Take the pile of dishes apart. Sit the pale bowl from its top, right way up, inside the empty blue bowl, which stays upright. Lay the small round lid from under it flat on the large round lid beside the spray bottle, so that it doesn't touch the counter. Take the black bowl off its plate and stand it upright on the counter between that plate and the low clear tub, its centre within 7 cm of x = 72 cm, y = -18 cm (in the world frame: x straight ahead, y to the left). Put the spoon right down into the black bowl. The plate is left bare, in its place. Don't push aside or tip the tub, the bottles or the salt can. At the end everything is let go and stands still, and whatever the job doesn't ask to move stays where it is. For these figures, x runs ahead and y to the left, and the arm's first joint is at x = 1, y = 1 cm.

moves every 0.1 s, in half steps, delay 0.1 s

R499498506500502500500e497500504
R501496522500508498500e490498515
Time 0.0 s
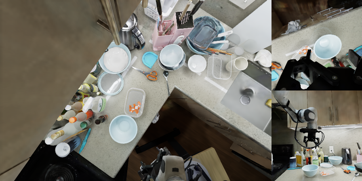C587 R517642186480598502421485440084e588554081

R502490547500518498500e479496531
R503484581501528496500e466494552
R508480618501540492500e453494576
R513480651501550490500e439496601
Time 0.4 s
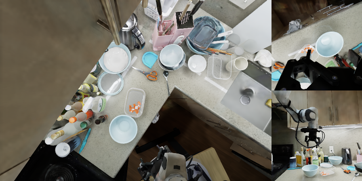C587 R517640192480598504416485449084e585554086

R517484678502558488500e428502621
R524490699502566486500e422512640
R532498715502572484500e418524654
R541508726504576484500e416538666
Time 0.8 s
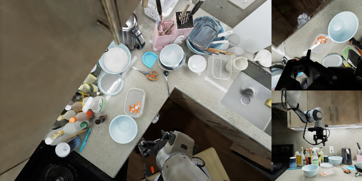C587 R521638217487599511403489477084e577555100

R550518733506580483500e419554672
R560528735508584483500e423570675
R569536730511584481500e429586676
R574544720515584482500e438602671
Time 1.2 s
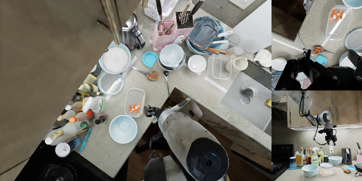C587 R530641248499598519402496517084e568561122

R580550709517582482500e447614664
R580554693519578482500e456626653
R580556675520574485500e466632641
R577556656522568485500e474636628
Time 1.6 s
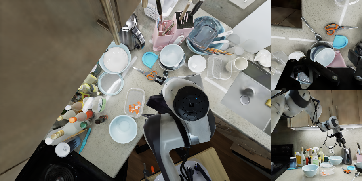C587 R542649276515596525416499554084e561575142

R572554637522562485500e480634610
R564550618522556487500e487630595
R555544599522548489500e493622580
R547536579519540491500e497606564
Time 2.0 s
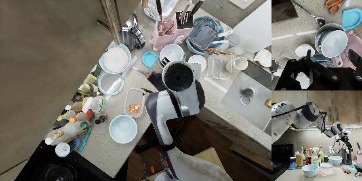C587 R552659293528591530434496575084e559590155

R538526560515530492500e499588550
R527514540509522493500e501568536
R517502525505514495500e501546524
R510496514503508496500
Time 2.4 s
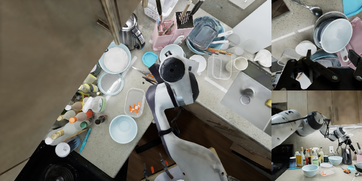C587 R556663300534589532443492582084e559600161

R507492507503506496500
R508494503501504496500
R508496501
R508498499
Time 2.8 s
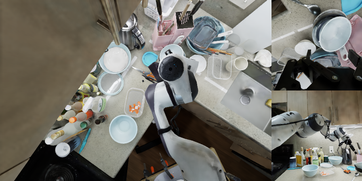C587 R556662301534588532444492583084e559602162

R508498501
R506500501
R504500501
hold
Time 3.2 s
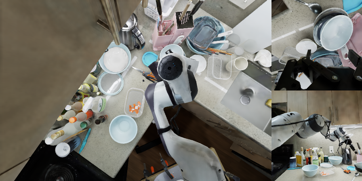C587 R557662301536588532445492583084e559602162

hold
hold
hold
R506522499502500502460
R514544500502500502460
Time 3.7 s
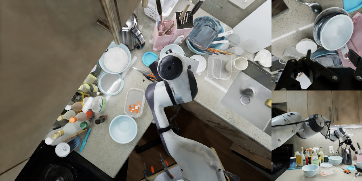C587 R558662301536588532445492583082e559603162

R522572505504500503460
R527590508506500503468
R527590510506498503477
R527580512506498501485
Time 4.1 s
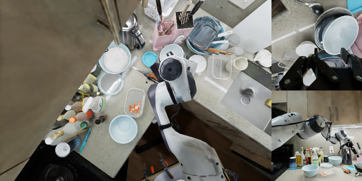C587 R561673302536588532446491584046e560604163

R522564513504498501494
R518550515
R510534514
R508524515
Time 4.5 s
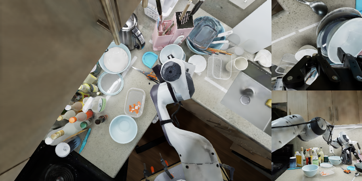C587 R565683303536588532446492584039e561608165

R506520517506498503500
R502514516506498503500
R502514516506498503500
R502514516
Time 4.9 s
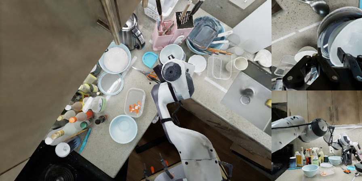C587 R566685304536587532446492584039e561610166

R500512516
R502514516
R502516516
R500514516
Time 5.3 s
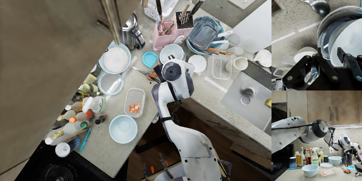C587 R567687305537587532446492584039e561611166

R498510514
R496506514
R494502511
R494502511
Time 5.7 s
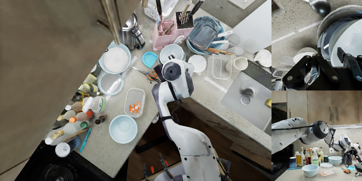C587 R567688305537587532446492584039e562613167

R495502509
R497502508
R497502504
hold
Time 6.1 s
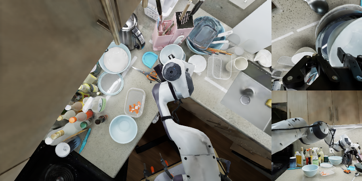C587 R567688307536587534446490583039e562613167

R496502499
R496502497
R496502497
hold
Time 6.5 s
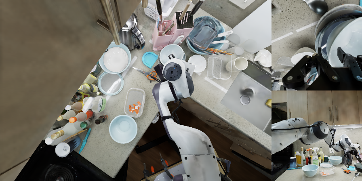C587 R567688307535587534446489583039e562613167

hold
R498500498498498500460
R498502498498498500460
R500500498498498500463
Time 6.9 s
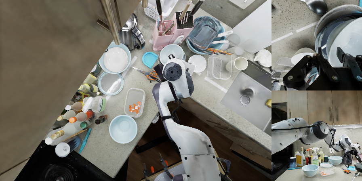C587 R567689307535587534446489583028e562613167

R500500498498500500472
R502500498498500500481
R502500498498500500490
R501476494498500500495
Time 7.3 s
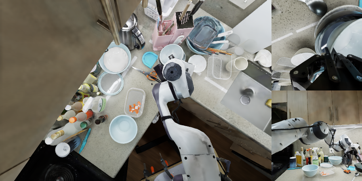C587 R567689307535587534446489583005e562613167

R501452490498500500495
R497412475498498500495
R495378461
R483382435496494501495
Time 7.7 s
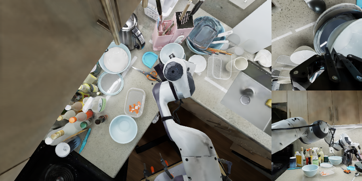C587 R566682307534587536444488582005e562609165

R468404411492492503495
R460430393490490503495
R454462384490486503495
R452482382492484503495
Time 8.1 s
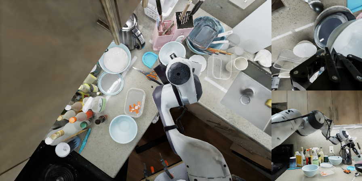C587 R561669299530589535441489580005e561595159

R454492380494482503495
R456496381494482503495
R458494379495482503495
R458492381495482503495
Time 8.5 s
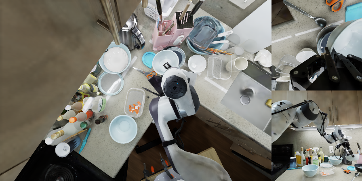C587 R552670287525591534434490575005e560584150

R458490381495482503495
R458490381495482503495
R460490383495482503495
R462490386497480504495
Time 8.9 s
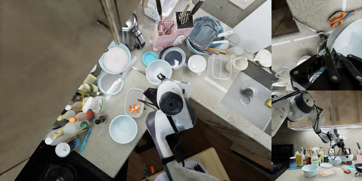C587 R543670273519593533428490569005e561575142

R461490388498480502495
R463492388498480502495
R461492389497482504495
R461490391497482504495
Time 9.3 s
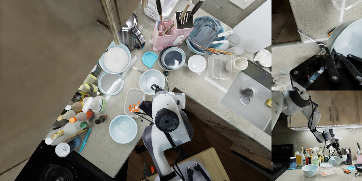C587 R535671260513594532422490562005e562569134

R463490392499482504495
R462490394499482506495
R460492393497482506495
R460492393497482506495
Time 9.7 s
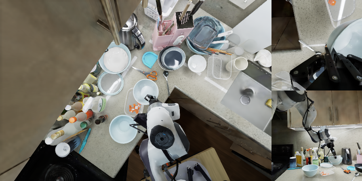C587 R527671247508595531417490554005e564564127

R458492393497482508495
R458492395497484508495
R460492395497484508495
R460492395497484508495
